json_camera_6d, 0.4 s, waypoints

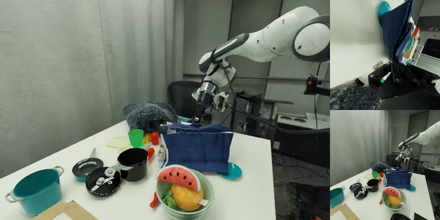R 140 68 737, -40 82 -41, -16 -51 -85, 9. Camera 449, -1 -95 -32
{"arm": {"position": [0.140, 0.068, 0.737], "rotation": [0.901, 0.274, -0.338, -0.162, -0.509, -0.845], "gripper": 0.009}}

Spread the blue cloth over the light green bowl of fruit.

{"arm": {"position": [0.141, 0.066, 0.739], "rotation": [0.891, 0.291, -0.348, -0.163, -0.510, -0.845], "gripper": 0.000}}
